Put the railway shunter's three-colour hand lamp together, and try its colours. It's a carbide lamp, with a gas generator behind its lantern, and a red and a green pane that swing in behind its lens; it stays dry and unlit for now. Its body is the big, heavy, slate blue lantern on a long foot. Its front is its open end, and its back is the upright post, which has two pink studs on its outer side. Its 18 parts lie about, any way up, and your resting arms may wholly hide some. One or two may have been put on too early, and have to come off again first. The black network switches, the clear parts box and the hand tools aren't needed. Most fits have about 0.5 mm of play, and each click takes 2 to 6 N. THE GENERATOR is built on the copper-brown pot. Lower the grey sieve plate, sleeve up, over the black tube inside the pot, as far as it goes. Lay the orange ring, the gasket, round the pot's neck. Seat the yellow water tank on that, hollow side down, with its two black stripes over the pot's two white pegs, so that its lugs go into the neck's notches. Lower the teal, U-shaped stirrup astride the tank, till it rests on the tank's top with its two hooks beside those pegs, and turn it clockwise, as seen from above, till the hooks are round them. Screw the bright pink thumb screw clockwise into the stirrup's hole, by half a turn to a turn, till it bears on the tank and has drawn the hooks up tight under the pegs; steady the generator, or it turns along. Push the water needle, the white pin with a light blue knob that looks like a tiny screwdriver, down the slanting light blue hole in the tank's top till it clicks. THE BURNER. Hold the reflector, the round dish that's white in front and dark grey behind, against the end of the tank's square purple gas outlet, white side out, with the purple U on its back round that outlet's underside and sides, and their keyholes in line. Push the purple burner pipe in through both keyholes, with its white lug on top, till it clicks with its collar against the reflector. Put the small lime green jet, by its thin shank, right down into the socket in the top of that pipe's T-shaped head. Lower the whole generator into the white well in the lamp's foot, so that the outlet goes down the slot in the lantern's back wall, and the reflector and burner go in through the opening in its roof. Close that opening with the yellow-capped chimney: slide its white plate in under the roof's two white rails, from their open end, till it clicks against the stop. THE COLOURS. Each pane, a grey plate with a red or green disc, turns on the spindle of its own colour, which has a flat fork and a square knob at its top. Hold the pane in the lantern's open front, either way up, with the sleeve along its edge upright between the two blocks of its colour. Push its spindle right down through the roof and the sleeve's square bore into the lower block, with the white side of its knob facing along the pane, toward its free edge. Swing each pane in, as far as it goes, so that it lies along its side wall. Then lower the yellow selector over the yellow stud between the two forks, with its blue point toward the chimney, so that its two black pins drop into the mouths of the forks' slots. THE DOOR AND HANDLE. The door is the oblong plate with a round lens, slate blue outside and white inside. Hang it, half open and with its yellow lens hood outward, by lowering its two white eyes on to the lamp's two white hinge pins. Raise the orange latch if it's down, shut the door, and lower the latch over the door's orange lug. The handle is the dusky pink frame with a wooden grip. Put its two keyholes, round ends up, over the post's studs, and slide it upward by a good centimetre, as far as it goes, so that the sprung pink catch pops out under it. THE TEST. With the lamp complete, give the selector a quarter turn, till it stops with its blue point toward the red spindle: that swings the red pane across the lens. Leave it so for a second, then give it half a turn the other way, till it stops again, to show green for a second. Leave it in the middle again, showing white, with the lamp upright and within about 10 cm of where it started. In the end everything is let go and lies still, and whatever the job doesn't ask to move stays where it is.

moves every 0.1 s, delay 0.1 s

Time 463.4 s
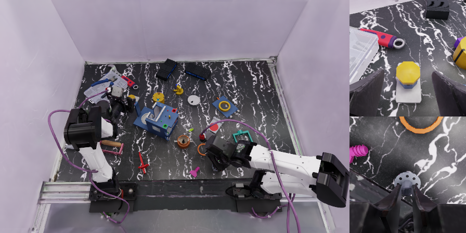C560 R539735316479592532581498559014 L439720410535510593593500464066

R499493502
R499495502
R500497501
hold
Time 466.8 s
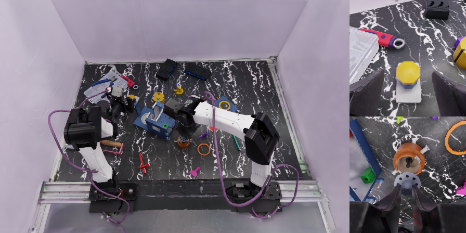C560 R500721350514596523572506430014 L439720410535510593593500464066

R503514505500505498490
R504515503500504498490
R504517502500503498490
R506519501499502497490
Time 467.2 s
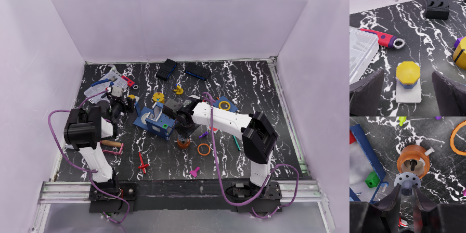C560 R499722351514596524569508428014 L439720410535510593593500464066

R508522500498502496490
R510521498498501495490
R511519498498501495490
R511517497498501495490
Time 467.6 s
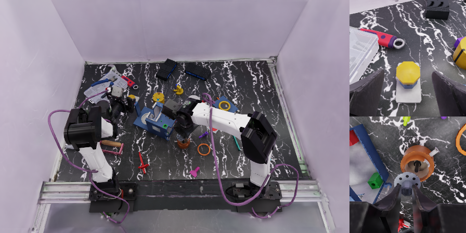C560 R498724352513596525568510427014 L439720410535510593593500464066

R511515497498501495490
R511515497498501495490
R511515497497501495490
R510513497498501495490
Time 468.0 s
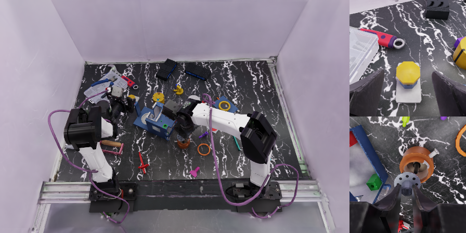C560 R499725352513596524568509427014 L439720410535510593593500464066

R507508499498501497490
R504504499
hold
hold
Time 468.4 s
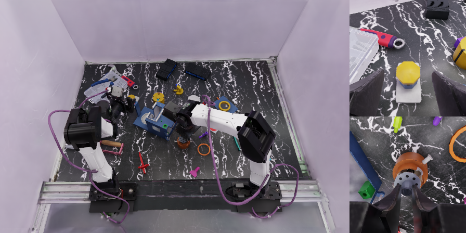C560 R501728352517596523568506426014 L439720410535510593593500464066

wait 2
R500501499
R500502499
R499503498500500499490
R499504498
R499505498
R499505498
